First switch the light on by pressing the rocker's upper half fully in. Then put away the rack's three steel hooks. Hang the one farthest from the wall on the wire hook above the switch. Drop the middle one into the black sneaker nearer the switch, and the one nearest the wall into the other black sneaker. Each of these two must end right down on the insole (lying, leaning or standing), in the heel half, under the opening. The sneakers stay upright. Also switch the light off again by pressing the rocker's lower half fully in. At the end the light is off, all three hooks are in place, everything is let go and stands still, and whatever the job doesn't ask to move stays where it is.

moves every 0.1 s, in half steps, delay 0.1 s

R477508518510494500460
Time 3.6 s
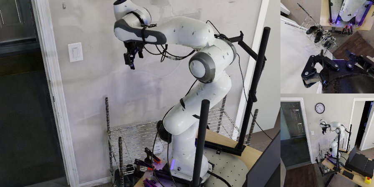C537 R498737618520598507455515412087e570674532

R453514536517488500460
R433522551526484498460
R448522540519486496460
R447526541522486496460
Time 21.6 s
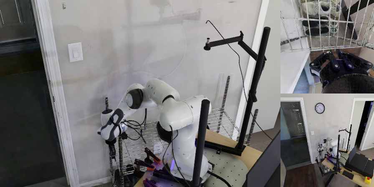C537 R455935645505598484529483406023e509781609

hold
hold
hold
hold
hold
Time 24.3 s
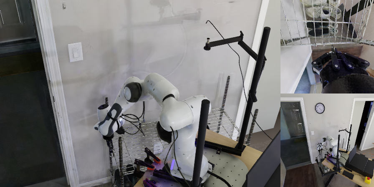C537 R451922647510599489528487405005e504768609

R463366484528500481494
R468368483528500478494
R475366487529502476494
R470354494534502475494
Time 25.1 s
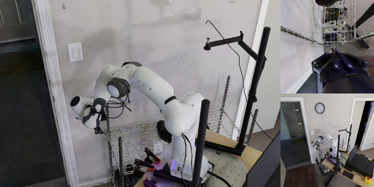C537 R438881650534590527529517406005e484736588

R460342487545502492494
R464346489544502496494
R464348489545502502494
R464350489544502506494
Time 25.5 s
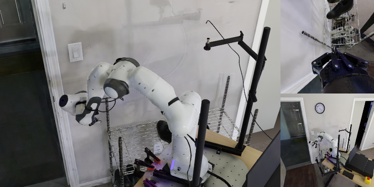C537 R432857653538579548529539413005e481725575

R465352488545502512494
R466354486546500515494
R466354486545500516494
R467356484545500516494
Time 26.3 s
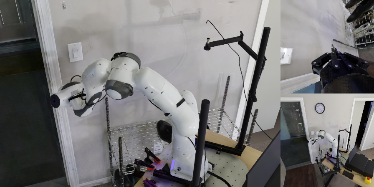C537 R422809659530545584518584448005e484708554

R462360488545492516494
R464362489543488515494
R462362491543488515494
R462364491541484514494
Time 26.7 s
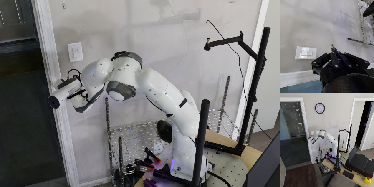C537 R419790662525527593514594469005e485705549

R462364491541482514494
R464366492541480514494
R464366492540478513494
R464366492540476513494e528466488
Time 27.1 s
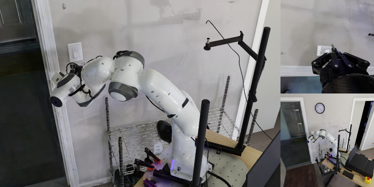C537 R414765667516501599508600498005e488701545

R463366494538476512494
R465368495539474510494
R466368496538472509494
R466368496539468507494
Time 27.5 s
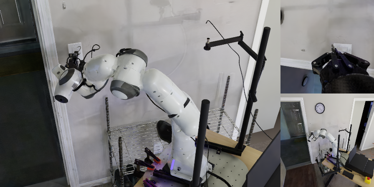C537 R412746670506480598502598520005e490699544

R466368496539468507494
R465368495537468506494
R463368497537468506494
R462368495537466506494
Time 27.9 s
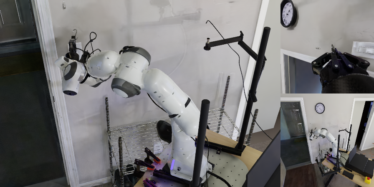C537 R409724675493458591495591541005e492696544

R459368496540466506494e515486520
R456366496540466506494e509492526
R454364500540468506494
R459402496527476507494
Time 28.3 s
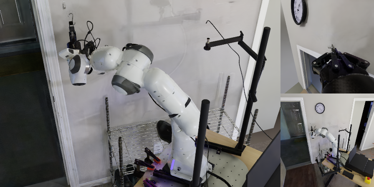C537 R407701678479437575483578561005e494695546

R461442490514486505494
R460476480506492502494
R458492473504494501494
R459496474503494499494
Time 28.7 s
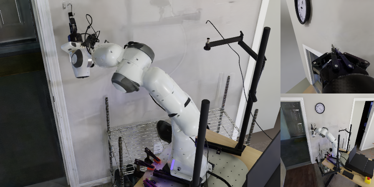C537 R408695680477433570480574564005e494695549

R459496474502494501494
R466498479
R477498487
R490500498
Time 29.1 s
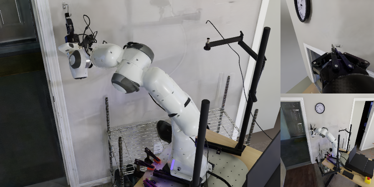C537 R403694677476432569477573564005e494695548

hold
R503500507
R504500505
hold
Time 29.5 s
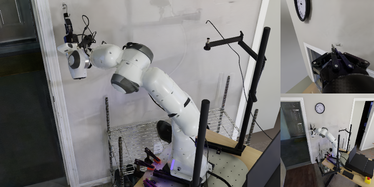C537 R402694677476432569477573564005e493696548

hold
hold
hold
hold
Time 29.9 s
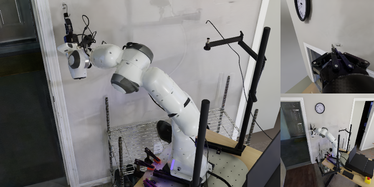C537 R402694677476432569477573565005e493696549

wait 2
R499504504
R499506509
R496508512
R494510515
R493512517
R491512516
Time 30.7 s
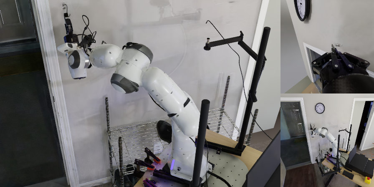C537 R402695678476432569478573565005e492696550

R490512518
R487512518
R489512516
R489512519
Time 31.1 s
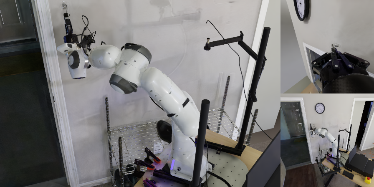C537 R402696680476431569478573565005e491698551

R489512519
R489510519
R488510521
R488510521
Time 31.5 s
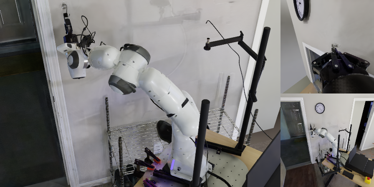C537 R401696682476431568479572566005e490699552

R488512521
R488512521
R488512521
R489512519
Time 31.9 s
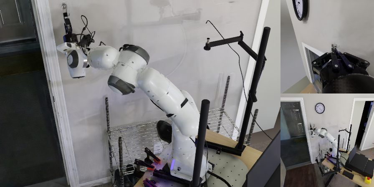C537 R400696683477431568479572566005e489700553

R489512519
R500500500500500500494
R500500500
hold
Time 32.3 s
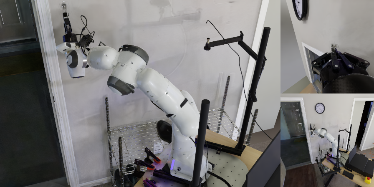C537 R400697683477431568479572566005e489701553

hold
R501504498
R501510498
R502514497
R502518497
R502522497
R503524495
R503524495
R503524495
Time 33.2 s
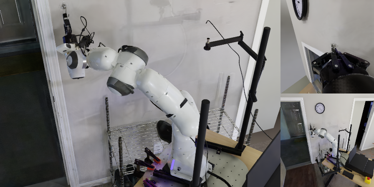C537 R399698683476431568480572566005e488702553

R503524495
R503524495
R505524496
R504524498
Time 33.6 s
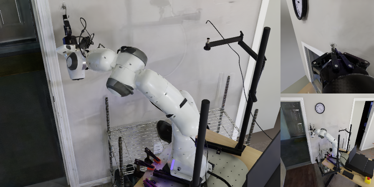C537 R399700683477431568480572567005e487703553

R504526498
R502528497
R502528497
R502530497
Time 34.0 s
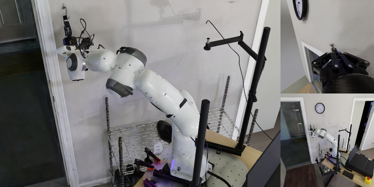C537 R399701683477430568481572567005e487703553

R502530497
R502532497
R501536498
R500500500500500500494
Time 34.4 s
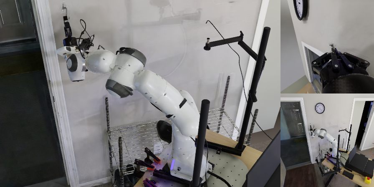C537 R400701683477430568481571567005e486704553

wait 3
R500500500500500500518
R500500500500500500518
R500500500500500500517
R500500500500500500509
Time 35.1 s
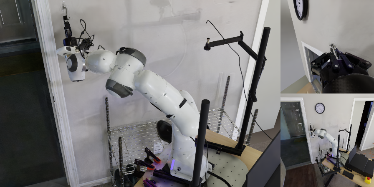C537 R400701683477430568481571567019e486704553

hold
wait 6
R499514497
R501526496
R502540490
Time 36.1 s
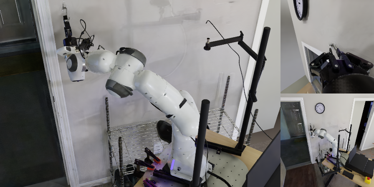C537 R400702683477430568481571567023e486704553

R505550482
R512556465
R519556455
R522548454
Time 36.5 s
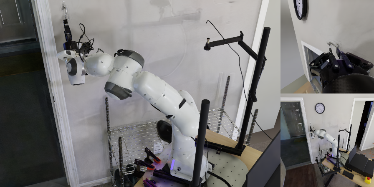C537 R399708682477430568483571568023e485706552

R524540456
R525532461
R524528465
R523524470498496503500
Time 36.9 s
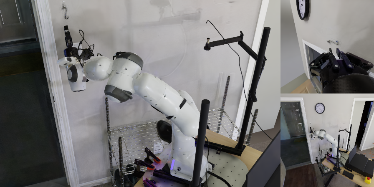C537 R400713676477430567483571568023e484706548

R523520474497496505500
R523516477497496505500
R523514477497496505500
R523514477497496505500
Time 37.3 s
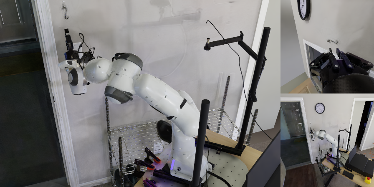C537 R401716673477430567483571569023e484706546

R522512479497496505500
R521508483497496505500
R521504488497498505500
R520500489497498505500
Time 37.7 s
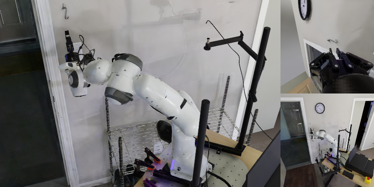C537 R402718671476430567483571569023e484706545

R518500491497498505500
R518500491497496505500
R516500494497496505500
R511500495
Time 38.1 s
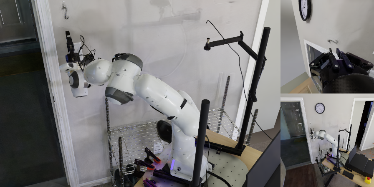C537 R403718671477429567482571568023e485706545

R505498496
hold
hold
R496500502
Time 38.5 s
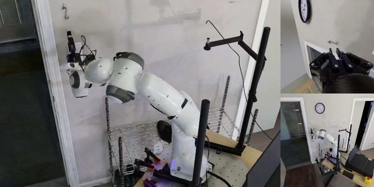C537 R405718670478430568480572567023e486704545

R494500501
R494500501
R496500502
hold
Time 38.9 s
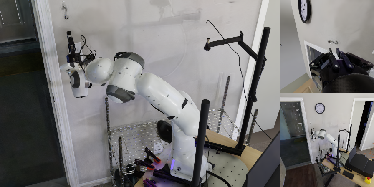C537 R404718670477430568480572567023e486704545

hold
hold
hold
hold
hold
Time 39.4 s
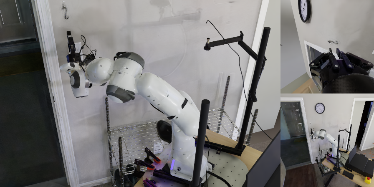C537 R404718670477430568481571567023e486704545

hold
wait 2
R502530494487508498500
R507560490475516497500
R510562490472518498500
